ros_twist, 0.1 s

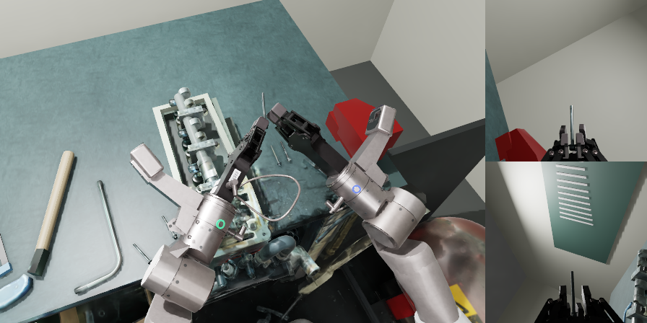R 448 -125 248, 78 51 37, 41 4 -91, 19. L 437 -92 246, 66 -72 20, -43 -15 89, 10. Camera 124 53 689, 50 -18 -85, -35 -94 0

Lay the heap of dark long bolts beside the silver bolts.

right_twist: {linear: {x: 0.000, y: 0.000, z: 0.000}, angular: {x: 0.00, y: 0.00, z: 0.00}}
right_gripper: {position: 0.022}
left_twist: {linear: {x: 0.001, y: 0.002, z: 0.004}, angular: {x: 0.00, y: 0.00, z: 0.00}}
left_gripper: {position: 0.000}
